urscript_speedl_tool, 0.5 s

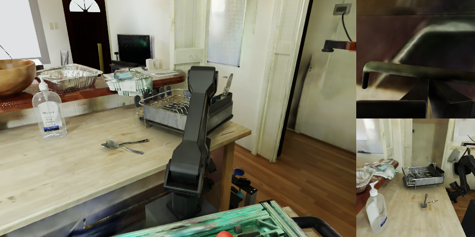R 44 566 734, -14 75 64, -89 20 -42, 0. Camera 451, 0 39 92, 100 0 0

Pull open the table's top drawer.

speedl(in_tool([0.039, -0.009, -0.026, -0.09, 0.18, -0.05]), a=5)
rq_move(255)
